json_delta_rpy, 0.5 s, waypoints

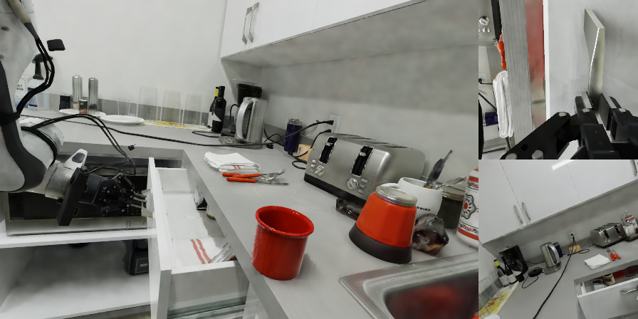R 636 52 -79, 66 -69 -31, -21 23 -95, 15. Camera 124 -399 250, 91 32 -24, 37 -92 16

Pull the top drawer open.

{"arm": {"position": {"x": -64.1, "y": 67.8, "z": -3.6}, "rotation": {"roll": 1.1, "pitch": 1.7, "yaw": -0.5}, "grip": 0.00}}
